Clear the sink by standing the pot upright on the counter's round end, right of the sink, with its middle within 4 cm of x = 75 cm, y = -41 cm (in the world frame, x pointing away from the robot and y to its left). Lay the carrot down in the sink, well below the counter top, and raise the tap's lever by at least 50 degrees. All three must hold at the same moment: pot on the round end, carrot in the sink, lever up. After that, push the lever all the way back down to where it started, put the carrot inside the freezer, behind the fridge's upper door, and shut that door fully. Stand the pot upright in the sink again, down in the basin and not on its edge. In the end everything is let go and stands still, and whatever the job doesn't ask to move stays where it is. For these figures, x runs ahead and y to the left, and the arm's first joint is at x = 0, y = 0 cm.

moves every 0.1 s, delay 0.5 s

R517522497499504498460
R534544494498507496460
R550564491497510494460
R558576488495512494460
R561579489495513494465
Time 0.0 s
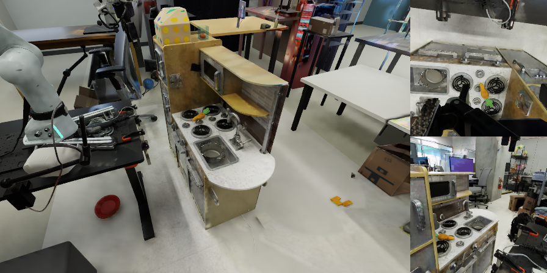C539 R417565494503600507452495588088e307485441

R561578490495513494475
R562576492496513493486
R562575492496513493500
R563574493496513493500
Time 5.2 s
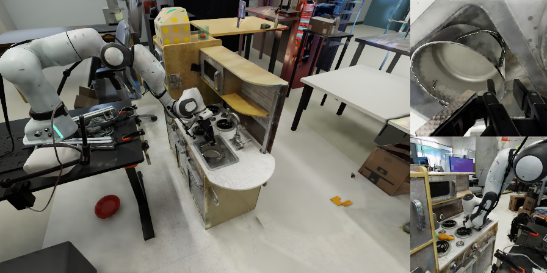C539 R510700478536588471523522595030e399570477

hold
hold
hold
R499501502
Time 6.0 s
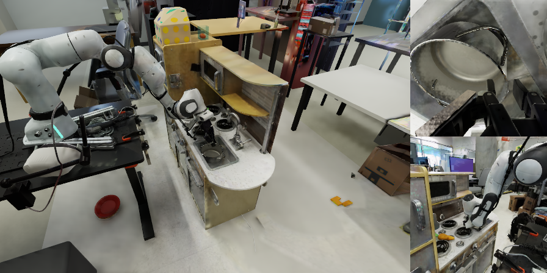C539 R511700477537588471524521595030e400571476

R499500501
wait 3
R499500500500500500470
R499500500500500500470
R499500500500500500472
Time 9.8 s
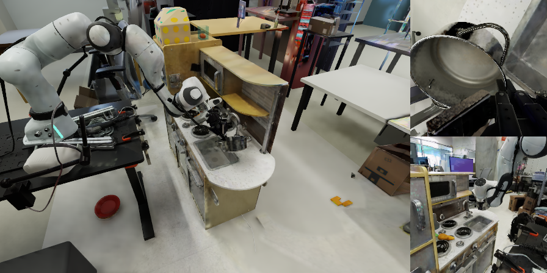C539 R526665445553575460438567542007e402550466

R525523494479464505494
R525533501479464505494
R526539506479463505494
R524539508481466504494
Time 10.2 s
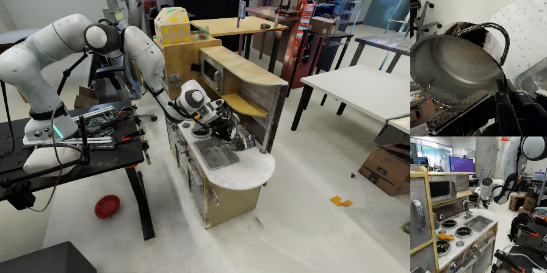C539 R530662435560571463425566506007e403553460

R523537510484468503494
R521527510489474501494
R519518509492479499494
R516508507496486498494
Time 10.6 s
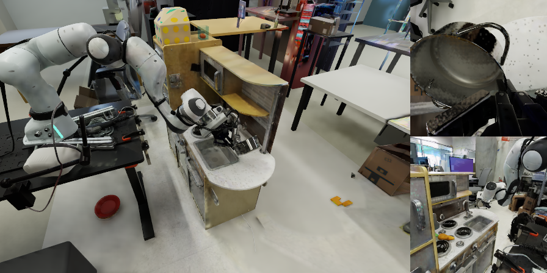C539 R534670432565569468424557468007e405563455

R513501507498490497494
R511498508500493497494
R509496508500494497494
R507497507501495498494
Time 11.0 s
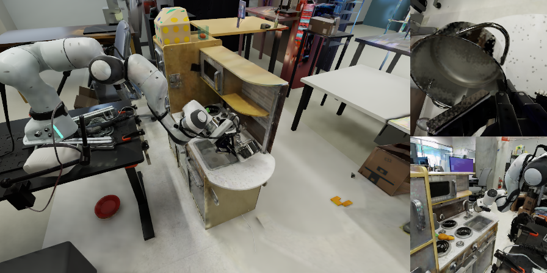C539 R537681433568569474432545443007e404575448

R505498506501496498494
R504500505501496498494
R502501503501497499494
R501501502
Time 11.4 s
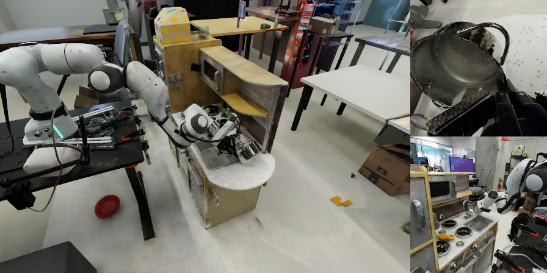C539 R539681433569568476435544438007e403581445

hold
hold
hold
hold
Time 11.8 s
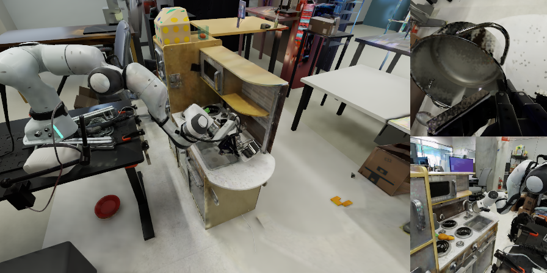C539 R541681434571567478438546436007e403582444

hold
hold
hold
R499502502497501500494
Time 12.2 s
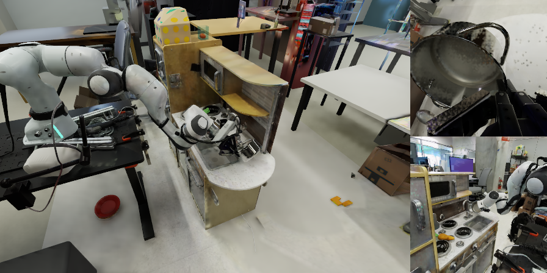C539 R541681434572567479439546436007e403584443

R498505504495501499494
R498507507493501499494
R498508508492502498494
R499504508494503498494
R501501506496503497494
R502498503497503497494
R501497502497503498494
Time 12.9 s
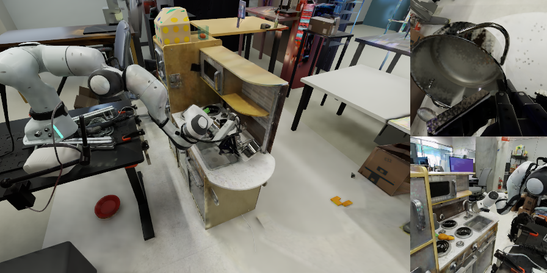C539 R541682436572566479439545434007e403584445

R501497504498503498494
R501498505498503498494
R501498505498502498494
R501498504
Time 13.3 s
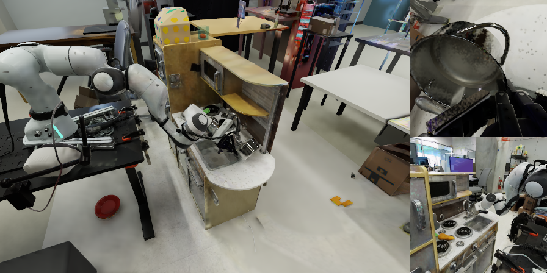C539 R540684439572565476439542433007e403585448

R500498504
R500498504
R500498504
R500498504
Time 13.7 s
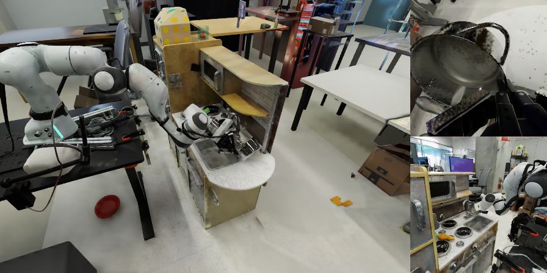C539 R540684440572565475439542433007e403585449

R500498504
R500498503
R500499503
R500499502
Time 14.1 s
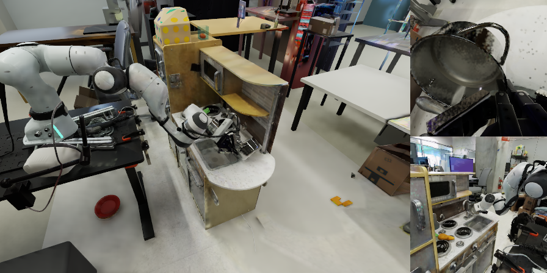C539 R540684440572564475439542433007e403585449

hold
hold
R501498501
R503496501501498500494
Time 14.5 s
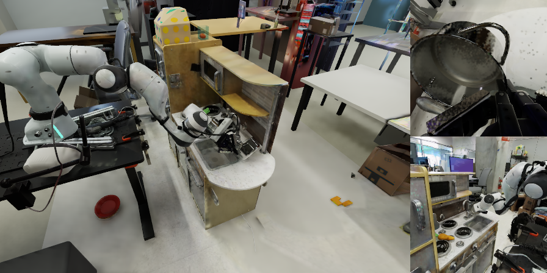C539 R540683440573563473439542433007e403584450

R504494500501496500494
R506492500501495500494
R507490499501494500494
R508489499501493500494
R508489499502493500494
R507489499502494500494
R504489499503496500494
R502488499503497501494
R500488497503498501493
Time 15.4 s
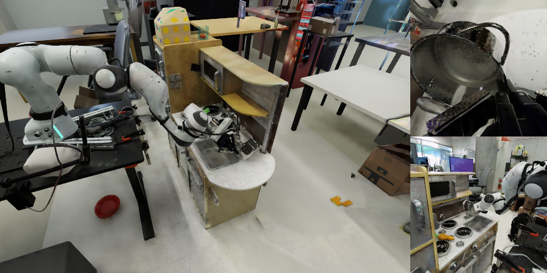C539 R541682440573563474440542432007e403584450

R499487497503498501493
R499486495503497501493
R499485494504496501493
R500485493504495501493
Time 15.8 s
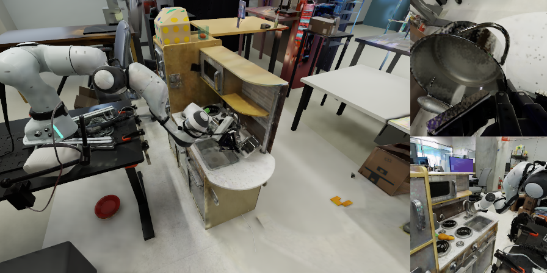C539 R542680441574563477442543430007e403584449

R499487490503495501493
R498489486502496501493
R498489484501496501493
R497488484500496501493
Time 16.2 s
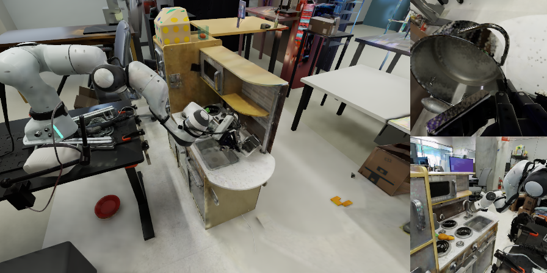C539 R542678441575563479444543430007e403582448

R497487483499497501493
R497486483499497501493
R496486483e502485492
R497489485e502487493
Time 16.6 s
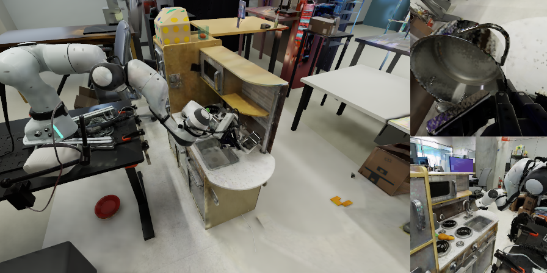C539 R543675441576563484447545428007e404581447

R498491486
R499494487
R498498487
R498499487
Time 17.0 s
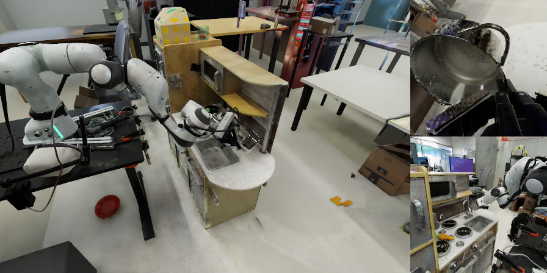C539 R542672440576563487451544425007e404579446

R498498488
R499497489
R499497492
R500497496
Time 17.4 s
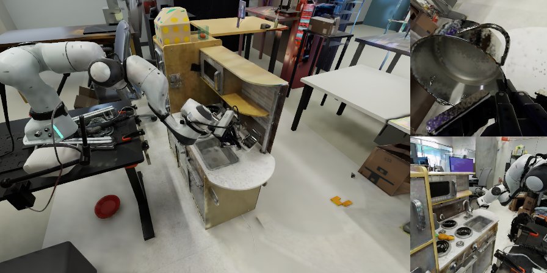C539 R542671439576563487451543424007e404577446

hold
hold
R500501502
hold
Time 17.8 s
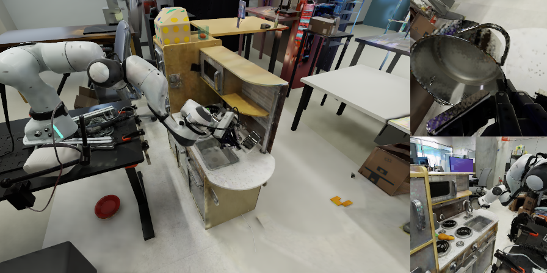C539 R542670436576564486450544426007e404577445

hold
hold
hold
hold
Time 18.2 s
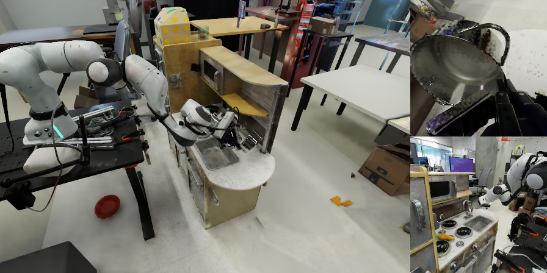C539 R542670436576564487449545426007e404576444

R504495489
R508491478
R505488473507510500493
R500488472514518500493
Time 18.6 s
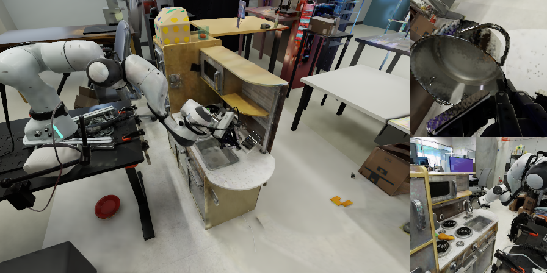C539 R542670436576564487450544425007e404576444

R494489478519526501493
R491489486521530501493
R488492490523533502493
R486494492524534502493
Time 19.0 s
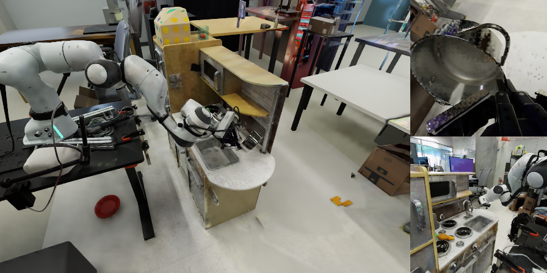C539 R543668433576564488450546427007e404575442

R484499492525535502493
R484502492525535502493
R484506491525536502493
R485508492525536502493
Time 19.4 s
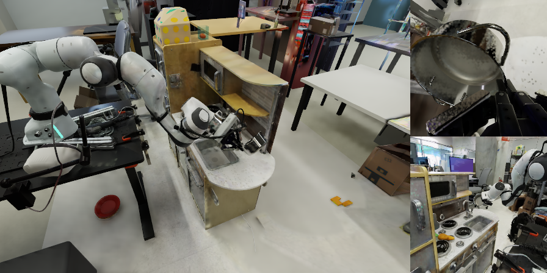C539 R542664428573566483435559451007e405569440

R485509493525535502493
R486511494525535502493
R487512495525535502494
R488513496525535503493
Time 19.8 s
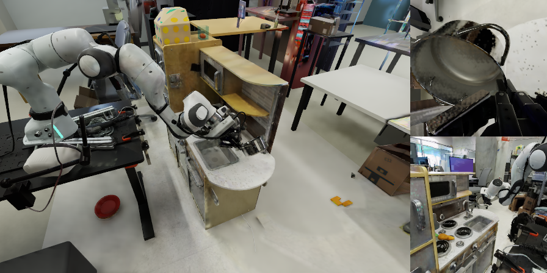C539 R540663427566572479426566489007e405562441

R488514497525535503494
R488515497524535503494
R488516497524535502494
R489518498524535502493
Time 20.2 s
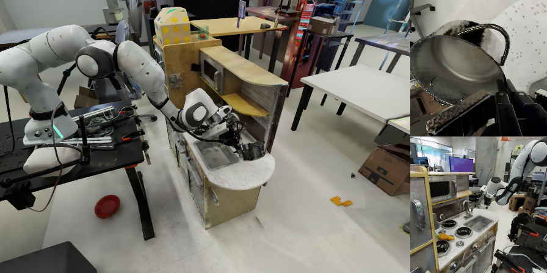C539 R537665428559578478428563530007e405559439

R489521498523534503493
R490523498522533503494
R492533498518527503494
R494543497513521502494
